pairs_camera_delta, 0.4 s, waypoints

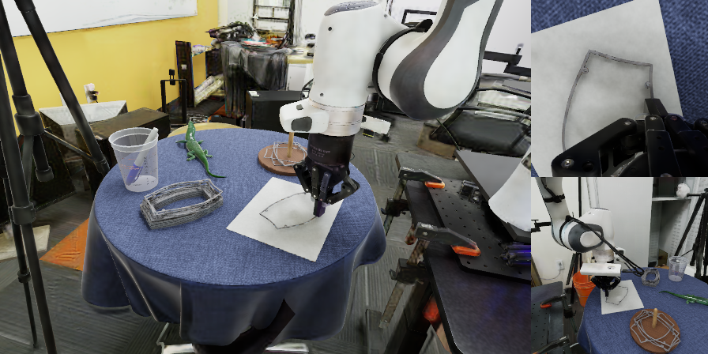R 104 61 599, -4 85 52, 74 38 -56, 2. Camera 378, 6 -85 -52

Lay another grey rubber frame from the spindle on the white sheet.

position x=-8 y=+4 z=+2 rotation rx=-0.6 ry=-1.2 rz=+0.9 grip=+21
